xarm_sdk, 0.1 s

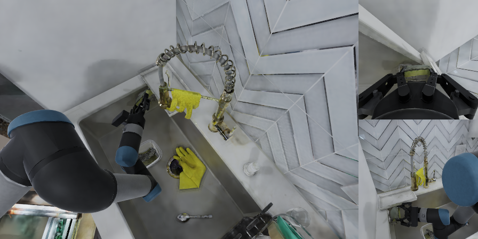R 741 167 -7, 81 56 -17, 47 -46 75, 57. Camera 487 -257 727, 35 28 -89, 64 -77 0
arm.set_servo_cartesian([741.2, 166.5, -7.4, 102.6, -39.6, 116.7])
arm.set_gripper_position(573)

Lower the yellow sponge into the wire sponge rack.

arm.set_servo_cartesian([741.0, 167.3, -7.4, 102.4, -39.5, 116.8])
arm.set_gripper_position(242)
